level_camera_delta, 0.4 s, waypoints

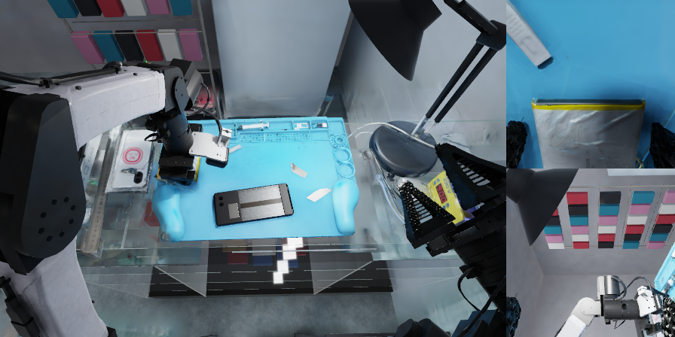R 215 323 170, -39 0 92, -2 100 -1, 94. L -151 554 315, -1 100 0, -6 0 -100, 82. Camera 572, -1 87 49, 100 1 0

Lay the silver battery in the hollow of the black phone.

R500500500500500500501 L500500499500499500499
